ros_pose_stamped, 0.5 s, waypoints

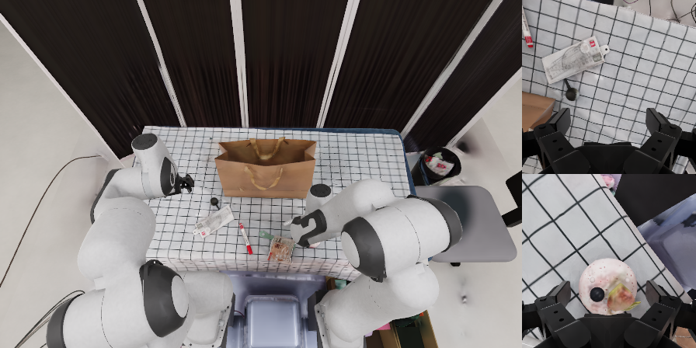R 266 -162 39, -19 -6 -98, -78 61 11, 85. L 356 375 244, 1 0 -100, -25 97 0, 85. Camera -95 27 1182, 50 3 -86, 4 -100 -1
right_pose: {position: {x: 0.2658, y: -0.1623, z: 0.0390}, orientation: {x: 0.441, y: -0.892, z: -0.014, w: 0.098}}
right_gripper: {position: 0.0849}
left_pose: {position: {x: 0.3565, y: 0.3751, z: 0.2441}, orientation: {x: -0.126, y: 0.992, z: 0.000, w: 0.005}}
left_gripper: {position: 0.0848}

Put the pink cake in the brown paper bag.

right_pose: {position: {x: 0.2647, y: -0.1620, z: 0.0328}, orientation: {x: 0.441, y: -0.891, z: -0.014, w: 0.102}}
right_gripper: {position: 0.0850}
